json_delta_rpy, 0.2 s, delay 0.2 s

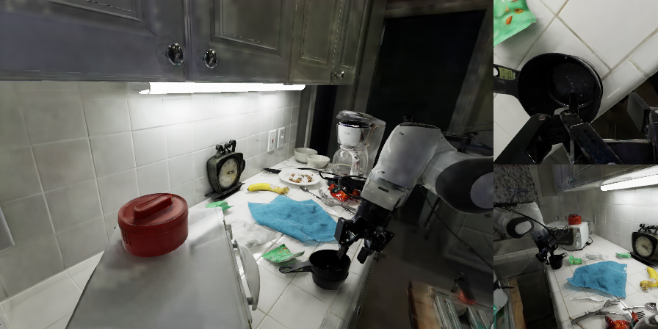R 337 -28 77, 21 14 -97, -83 -49 -25, 51. Camera 379 532 489, 39 -86 -34, -90 -43 4

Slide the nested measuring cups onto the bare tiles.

{"arm": {"position": {"x": 0.1, "y": 0.6, "z": -5.7}}}
